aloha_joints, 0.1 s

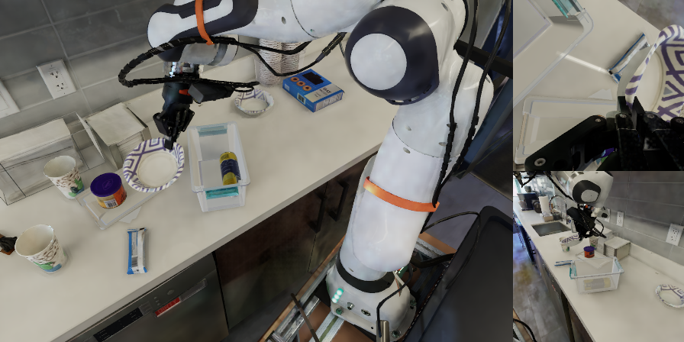R joints 22 -5 -20 -125 28 116 -23, 505 119 250, -5 45 -89, -18 87 45, 7. Camera -82 464 854, 44 -51 -74, -76 -65 -1
[0.391, -0.090, -0.349, -2.178, 0.488, 2.024, -0.399, 0.08]

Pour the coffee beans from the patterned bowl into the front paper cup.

[0.275, -0.133, -0.495, -2.255, 0.577, 1.853, -0.592, 0.08]
